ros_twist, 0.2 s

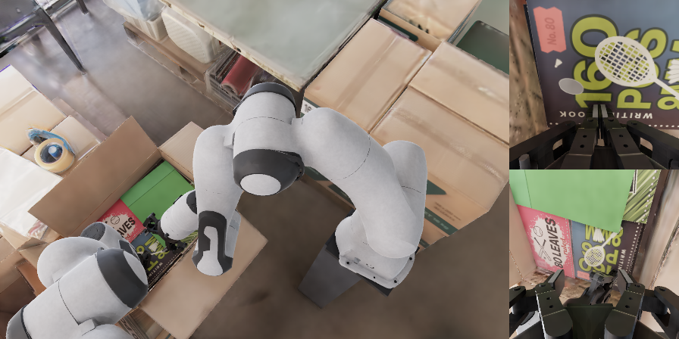R 462 58 364, 36 36 -86, -92 0 -38, 62. L 459 162 244, -21 0 -98, 0 -100 0, 1. Camera 36 121 1557, 27 -32 -91, -77 -63 0

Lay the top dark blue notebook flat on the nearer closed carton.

right_twist: {linear: {x: 0.000, y: 0.000, z: 0.000}, angular: {x: 0.00, y: 0.00, z: 0.00}}
right_gripper: {position: 0.062}
left_twist: {linear: {x: -0.044, y: -0.001, z: 0.030}, angular: {x: 0.00, y: 0.00, z: 0.00}}
left_gripper: {position: 0.000}
